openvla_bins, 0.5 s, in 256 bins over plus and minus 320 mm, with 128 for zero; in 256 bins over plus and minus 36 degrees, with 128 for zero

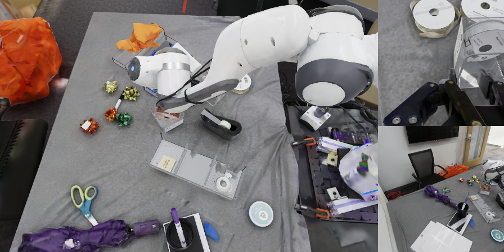R 41 -162 972, 58 0 81, 58 70 -41, 35. Camera 852, 0 -45 -89

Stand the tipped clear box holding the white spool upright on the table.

132 127 133 129 128 128 101
